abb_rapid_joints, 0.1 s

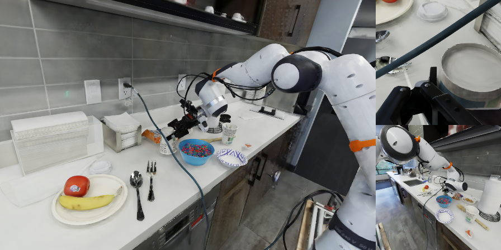R joints -5 41 -11 -93 83 114 52, 741 11 103, 39 79 -47, 88 -46 -4, 67. Camera 189 635 535, 52 -75 -40, -79 -60 11
MoveAbsJ [-5.3,40.9,-11.0,-93.0,82.7,113.7,52.3], vmax, fine, tool0;
g_MoveTo 66.8;

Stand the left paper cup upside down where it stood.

MoveAbsJ [-5.6,42.9,-10.2,-92.0,85.5,115.5,49.3], vmax, fine, tool0;
g_MoveTo 66.2;
